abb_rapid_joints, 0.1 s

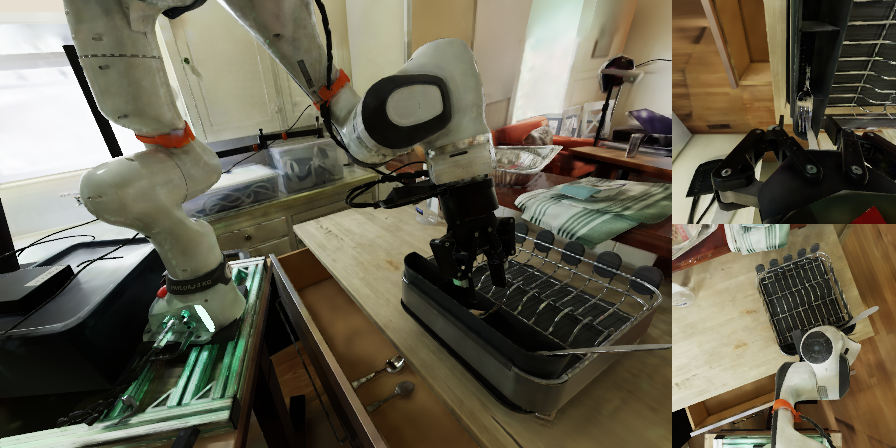R joints -26 5 5 -134 -33 148 78, 510 -235 207, 10 -33 -94, 96 29 0, 58. Camera 282 -537 497, 6 90 -44, 99 -11 -11
MoveAbsJ [-25.7,4.6,4.5,-134.0,-32.6,148.1,78.2], vmax, fine, tool0;
g_MoveTo 58.2;

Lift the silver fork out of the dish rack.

MoveAbsJ [-25.7,7.8,4.0,-132.9,-34.4,149.9,80.4], vmax, fine, tool0;
g_MoveTo 58.6;
